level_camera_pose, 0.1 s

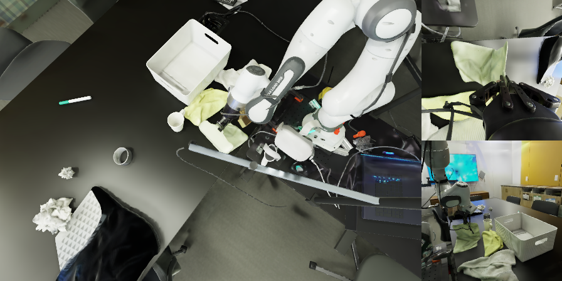R 54 998 308, -32 87 -37, -64 -49 -59, 9. Camera 1177, 0 97 24, 100 0 0
R514750327468587463436451441009

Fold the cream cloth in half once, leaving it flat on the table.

R528756339469588464435453441000
